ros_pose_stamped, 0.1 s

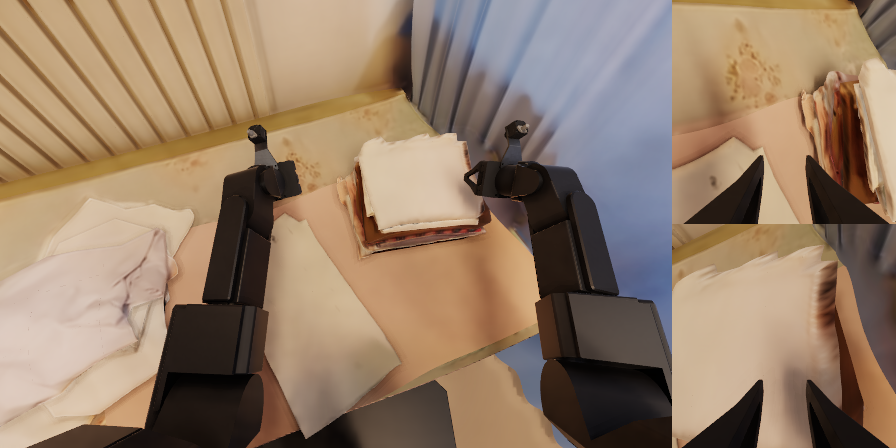R 629 -272 204, 66 24 -71, 10 -97 -24, 32. L 628 130 206, 67 -21 -71, 3 -95 31, 31. Base. Camera 218 26 710, 51 0 -86, -1 -100 -1
right_pose: {position: {x: 0.6294, y: -0.2721, z: 0.2038}, orientation: {x: -0.926, y: -0.002, z: -0.356, w: 0.128}}
right_gripper: {position: 0.0322}
left_pose: {position: {x: 0.6277, y: 0.1302, z: 0.2064}, orientation: {x: 0.923, y: 0.068, z: 0.352, w: 0.141}}
left_gripper: {position: 0.0314}
base: {forward: 0.0000, left: 0.0000, turn_left: 0.000}

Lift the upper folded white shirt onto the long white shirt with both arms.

right_pose: {position: {x: 0.6309, y: -0.2703, z: 0.2020}, orientation: {x: -0.928, y: 0.002, z: -0.335, w: 0.163}}
right_gripper: {position: 0.0236}
left_pose: {position: {x: 0.6297, y: 0.1047, z: 0.2041}, orientation: {x: 0.921, y: 0.101, z: 0.327, w: 0.185}}
left_gripper: {position: 0.0242}
